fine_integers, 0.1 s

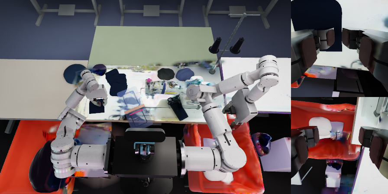R 258 -518 331, -3 -1 -100, 100 2 -3, 101. L 491 386 40, 0 0 -100, 13 -99 0, 27. Camera -129 -10 1393, 46 2 -89, 2 -100 -1
25805,-51821,33115,-21879,-22377,459,10100,49146,38557,4026,-31324,-1973,68,2748

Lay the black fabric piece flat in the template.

25794,-51825,33098,-21858,-22390,467,10100,49136,38575,4015,-31320,-1978,76,2428
